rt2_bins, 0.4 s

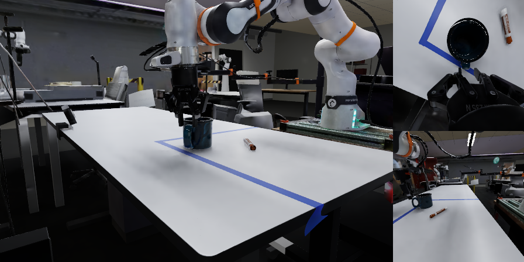R 738 -32 91, -9 -5 -99, -55 84 1, 43. Camera 1140 661 218, -52 -83 -19, -85 53 -1

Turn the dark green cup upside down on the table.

0 127 127 114 127 127 128 131
